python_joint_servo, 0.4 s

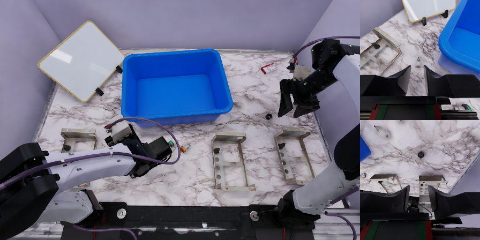R joints -11 104 92 -72 -8 -12, 322 -346 129, 10 13 -99, 4 -99 -13, 56. L joints -53 85 35 -41 -71 -91, 242 239 67, 74 59 -32, 62 -79 -1, 39. Camera -24 32 715, 47 0 -89, 1 -100 1
right.servo_j([-0.189, 1.818, 1.599, -1.258, -0.142, -0.216])
right.gripper.move(0.056)
left.servo_j([-0.921, 1.482, 0.619, -0.722, -1.242, -1.581])
left.gripper.move(0.039)

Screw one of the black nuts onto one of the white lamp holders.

right.servo_j([-0.123, 1.990, 1.706, -1.251, -0.037, -0.141])
left.gripper.move(0.040)
